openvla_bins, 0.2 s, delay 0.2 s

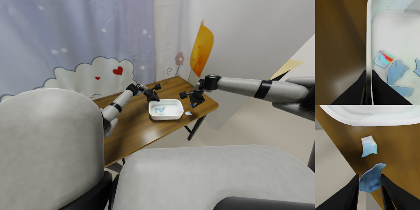R 251 0 621, 1 70 72, -1 -72 70, 30. L 6 -40 709, 71 46 52, 4 72 -69, 7. Base. Camera 549, -1 -69 -72

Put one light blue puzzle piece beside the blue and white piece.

139 138 139 128 129 130 68 128 128 128 128 128 128 8 128 128 128
